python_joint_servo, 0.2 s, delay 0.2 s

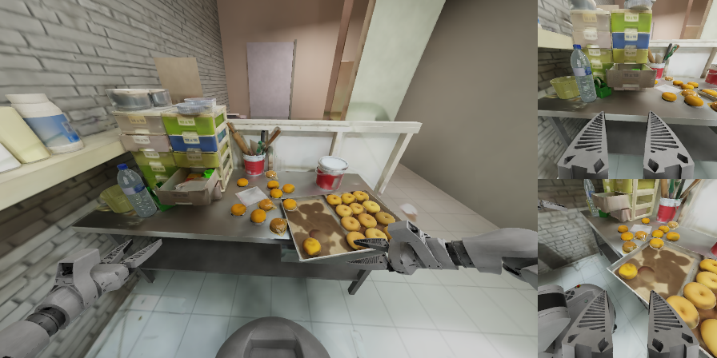R joints -99 -48 44 -132 23 -37 60, 364 -283 122, 43 56 -71, 80 -60 0, 93. L joints 119 21 -41 -132 -43 6 -12, 372 473 148, 94 2 -35, 3 -100 0, 94. Base. Head 0 33. Camera 46 25 636, 84 1 -54, 1 -100 1
right.servo_j([-1.719, -0.829, 0.768, -2.309, 0.408, -0.653, 1.050])
right.gripper.move(0.093)
left.servo_j([2.078, 0.359, -0.718, -2.301, -0.751, 0.105, -0.203])
left.gripper.move(0.094)
base.move(0.000, 0.000, 0.000)
head.move(0.000, 0.574)

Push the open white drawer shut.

left.gripper.move(0.095)
base.move(0.020, -0.001, 0.000)
